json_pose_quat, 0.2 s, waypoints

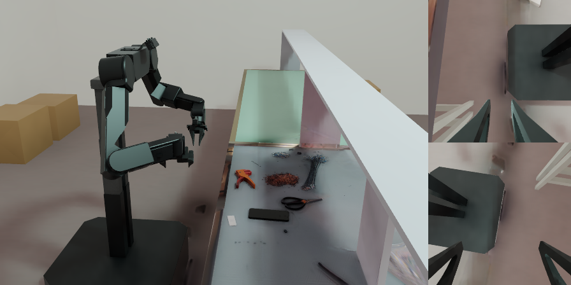R 319 -88 76, -8 50 -86, 99 17 0, 99. L 361 225 67, 1 -57 -82, -100 -1 -1, 26. Base. Camera 651 -1748 798, -9 93 -34, 99 10 0
{"right": {"position": [0.319, -0.088, 0.076], "rotation": [0.199, -0.623, -0.737, -0.167], "gripper": 0.099}, "left": {"position": [0.361, 0.225, 0.067], "rotation": [0.207, 0.676, -0.674, 0.214], "gripper": 0.026}, "base": [0.000, 0.000, 0.000]}

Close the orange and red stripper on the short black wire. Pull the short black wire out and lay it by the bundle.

{"left": {"position": [0.362, 0.225, 0.067], "gripper": 0.027}, "base": [0.010, -0.001, 0.000]}
